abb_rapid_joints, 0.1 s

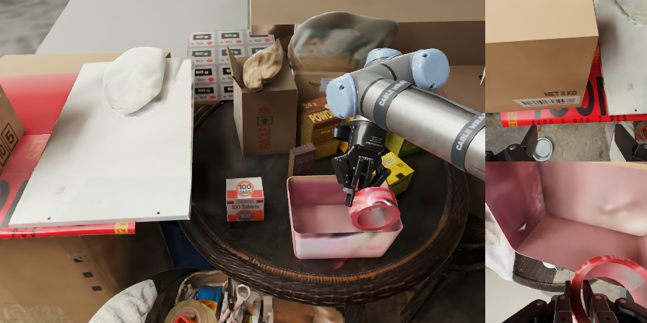R joints -63 -132 -64 -113 121 5, 529 -209 158, -71 22 -67, 4 -94 -34, 18. L joints -44 -52 -110 -85 71 41, 371 546 452, 49 4 -87, 2 -100 -3, 88. Camera -4 7 848, 69 2 -73, 1 -100 -2
T_ROB_R: MoveAbsJ [-63.4,-131.7,-64.2,-112.7,120.9,4.7], vmax, fine, tool0;
T_ROB_R: g_MoveTo 17.8;
T_ROB_L: MoveAbsJ [-44.0,-52.4,-109.8,-85.0,71.1,41.4], vmax, fine, tool0;
T_ROB_L: g_MoveTo 87.6;

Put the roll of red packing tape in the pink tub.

T_ROB_R: MoveAbsJ [-63.3,-133.2,-67.0,-108.4,120.8,4.7], vmax, fine, tool0;
T_ROB_R: g_MoveTo 0.1;
